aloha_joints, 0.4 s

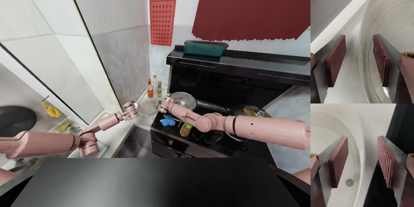R joints -37 118 104 -19 -64 33 68, 662 -33 52, 74 5 -67, -4 -99 -11, 31. L joints -116 -107 129 -70 25 76 -76, 632 194 53, 62 7 -78, 24 -96 11, 30. Torso joints 158. Base. Camera 59 -1 710, 69 0 -72, 0 -100 0
[-2.027, -1.868, 2.244, -1.225, 0.444, 1.328, -1.329, 0.37, -0.647, 2.056, 1.813, -0.336, -1.118, 0.573, 1.190, 0.38, 0.158, 0.000, 0.000, 0.000]

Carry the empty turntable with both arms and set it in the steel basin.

[-2.028, -1.868, 2.244, -1.225, 0.444, 1.328, -1.329, 0.32, -0.647, 2.056, 1.817, -0.337, -1.124, 0.570, 1.190, 0.33, 0.158, 0.000, 0.000, 0.000]
